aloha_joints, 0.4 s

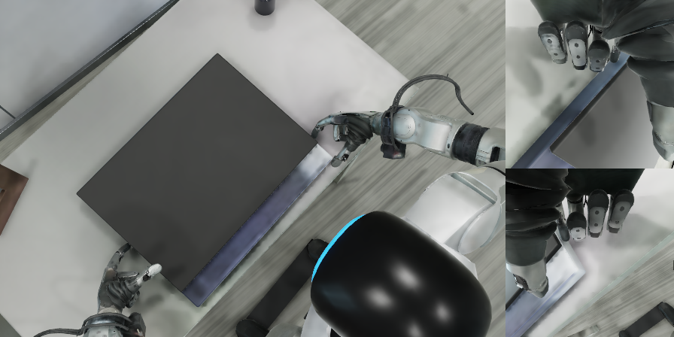R joints 19 -52 13 -3 13 3 9, 175 -210 769, -1 83 -56, -82 31 47, 60, tips -15 -68 143, -14 -148 138, 5 -87 91, 15 -92 76, 29 -94 73. L joints -25 46 -20 26 -21 19 -40, 286 150 792, -11 -98 -16, 68 4 -73, 86, tips -13 48 141, -14 163 132, 11 88 87, 20 92 76, 34 96 72. Camera 108 90 1763, 15 -18 -97, -77 -64 0
[-0.432, 0.807, -0.345, 0.461, -0.363, 0.335, -0.701, 1.00, -0.013, 0.048, 0.141, -0.014, 0.163, 0.132, 0.011, 0.088, 0.087, 0.020, 0.092, 0.076, 0.034, 0.096, 0.072, 0.337, -0.911, 0.226, -0.055, 0.227, 0.059, 0.159, 0.70, -0.015, -0.068, 0.143, -0.014, -0.148, 0.138, 0.005, -0.087, 0.091, 0.015, -0.092, 0.076, 0.029, -0.094, 0.073]

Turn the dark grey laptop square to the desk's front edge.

[-0.441, 0.780, -0.366, 0.427, -0.375, 0.294, -0.761, 1.00, -0.013, 0.048, 0.141, -0.014, 0.163, 0.132, 0.011, 0.088, 0.087, 0.020, 0.092, 0.076, 0.034, 0.096, 0.072, 0.334, -0.892, 0.254, -0.081, 0.240, 0.003, 0.206, 0.69, -0.015, -0.068, 0.143, -0.014, -0.147, 0.139, 0.005, -0.087, 0.091, 0.015, -0.092, 0.076, 0.029, -0.094, 0.073]
